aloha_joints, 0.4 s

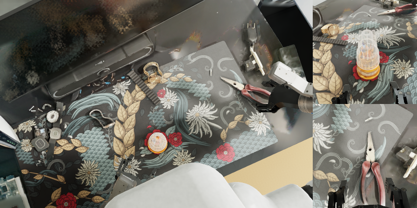R joints -17 97 -51 -104 61 -18 5, 265 -367 67, 51 41 -75, 62 -78 0, 62. L joints 16 53 58 -114 -17 -5 8, 213 18 69, 53 -74 -40, -81 -58 0, 65. Camera 106 20 1149, 22 -10 -97, -39 -92 0
[0.273, 0.924, 1.007, -1.992, -0.295, -0.095, 0.146, 0.90, -0.305, 1.687, -0.896, -1.820, 1.064, -0.319, 0.092, 0.86]

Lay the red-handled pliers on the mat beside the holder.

[0.273, 0.924, 1.007, -1.992, -0.295, -0.095, 0.146, 0.92, -0.299, 1.694, -0.888, -1.792, 1.080, -0.307, 0.130, 0.87]
